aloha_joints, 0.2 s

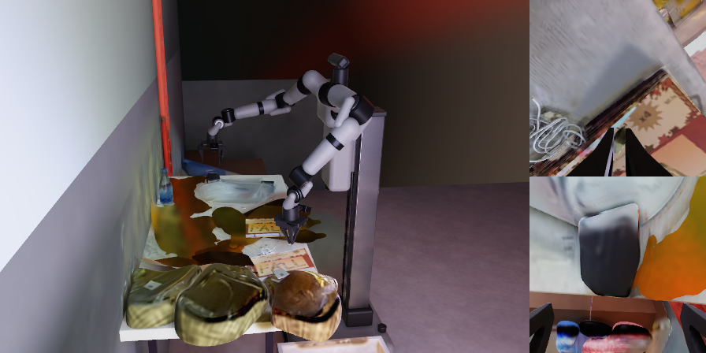R joints -37 51 -32 -80 -28 1 -77, 523 -358 124, 5 0 -100, 99 11 5, 89. L joints -38 93 -69 -104 -39 -25 -38, 242 417 65, -4 1 -100, -76 65 3, 8. Camera 480 1865 840, -9 -93 -34, -100 10 0
[-0.660, 1.619, -1.208, -1.820, -0.687, -0.441, -0.655, 0.09, -0.641, 0.894, -0.554, -1.394, -0.489, 0.013, -1.337, 0.99]

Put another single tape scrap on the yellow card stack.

[-0.638, 1.613, -1.153, -1.708, -0.757, -0.558, -0.560, 0.03, -0.641, 0.894, -0.554, -1.394, -0.489, 0.013, -1.337, 1.00]
